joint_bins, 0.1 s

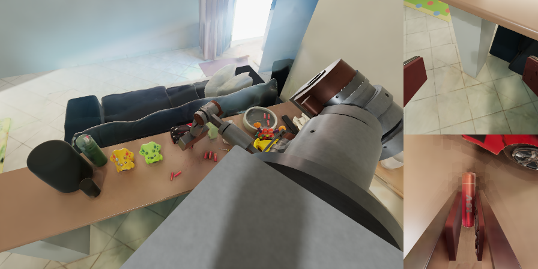R joints 111 -70 -92 -76 18 80 5, 484 -466 24, 29 -4 -96, -14 -99 0, 9. L joints -80 -89 102 -102 15 46 -18, 546 424 76, 74 0 -68, 1 -100 0, 84. Torso joints 364. Base. Head -49 52. Camera 41 -49 882, 41 -47 -78, -75 -66 0

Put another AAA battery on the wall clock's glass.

130 130 132 117 128 142 134 0 128 128 128 128 128 128 128 255 128 128 128 128 128 128
